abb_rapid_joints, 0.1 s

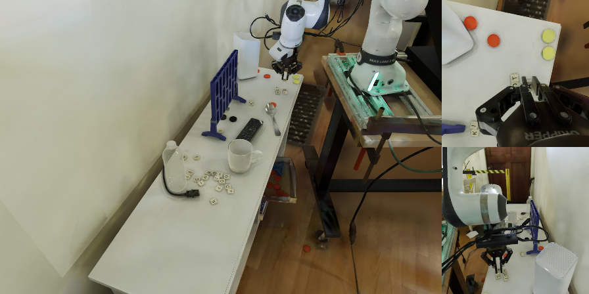R joints -2 30 -29 -149 -103 176 -5, 282 -178 67, -5 -29 -96, -99 16 1, 17. Camera 566 1070 825, 1 -72 -69, -100 0 -1
MoveAbsJ [-2.4,30.1,-28.5,-148.5,-102.6,176.3,-4.6], vmax, fine, tool0;
g_MoveTo 16.8;

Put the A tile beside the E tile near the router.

MoveAbsJ [-14.4,34.7,-19.6,-142.3,-124.3,175.6,8.1], vmax, fine, tool0;
g_MoveTo 0.0;
